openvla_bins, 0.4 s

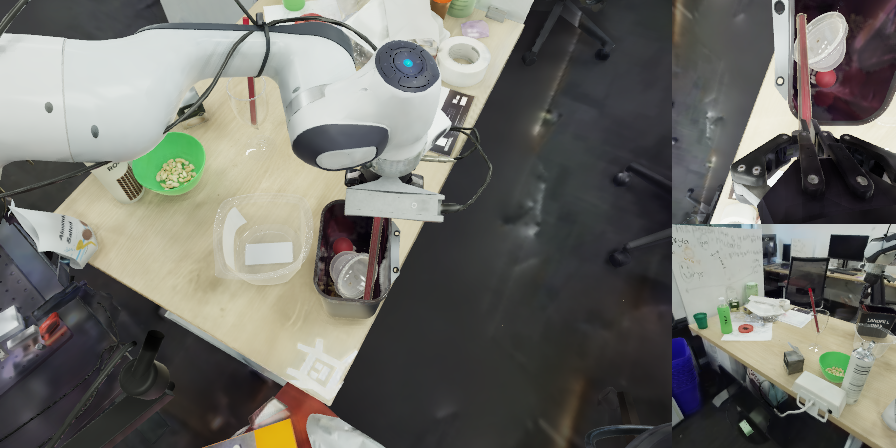R 79 -43 766, 0 36 93, -100 -9 4, 8. Camera 845, 1 -46 -89

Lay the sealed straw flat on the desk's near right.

127 137 113 127 128 128 25
